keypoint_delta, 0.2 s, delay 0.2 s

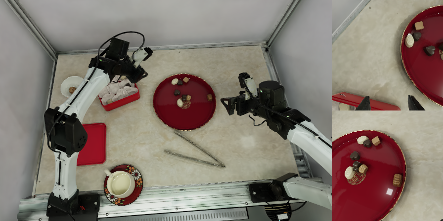R 262 744 378, -44 63 63, 89 20 42, 90. L -105 773 520, 48 77 41, 62 2 -78, 40. Camera 927, 0 92 40, 100 0 0

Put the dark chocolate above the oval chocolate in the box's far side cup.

R500500500500500500500500500 L561537488502503482510505488
